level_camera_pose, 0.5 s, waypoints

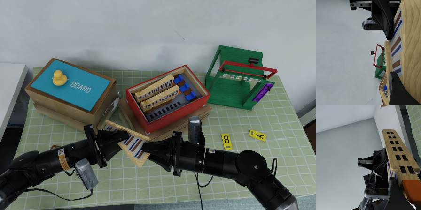R 22 497 168, -95 23 22, 15 94 -32, 18. L -39 518 201, 94 -3 35, 15 94 -31, 18. Camera 849, 8 86 51, 100 -9 0
R505624292405523522515594468018 L490629300594497535515594469018

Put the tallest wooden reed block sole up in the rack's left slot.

R505624292405523522515594468006 L490629301594496535515594469046
